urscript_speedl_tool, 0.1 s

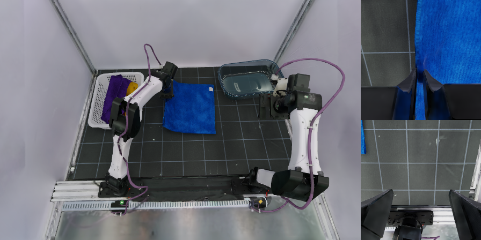R 369 714 425, -1 87 49, 100 -1 2, 86. L -84 864 633, -1 89 45, 100 1 0, 9. Camera 954, -1 87 50, 100 1 0

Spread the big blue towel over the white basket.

speedl(in_tool([0.000, 0.000, 0.000, 0.00, 0.00, 0.00]), a=5) # right
rq_move(0) # right
speedl(in_tool([0.007, 0.004, -0.008, 0.00, 0.00, 0.00]), a=5) # left
rq_move(255) # left
